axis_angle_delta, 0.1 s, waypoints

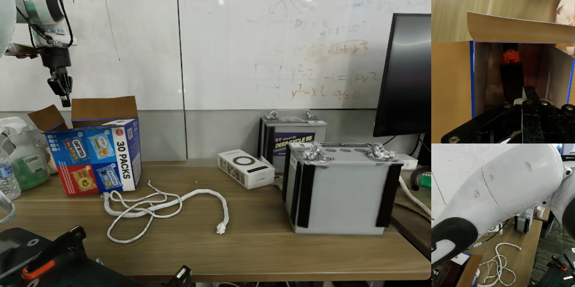R 468 521 308, 0 0 -100, 78 62 0, 0. Camera 11 -261 424, 84 43 -33, 45 -89 -2

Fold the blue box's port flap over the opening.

position: -6.3 5.7 1.5; rotation: 0.36 0.91 -0.23 0.5; gripper: 0.0
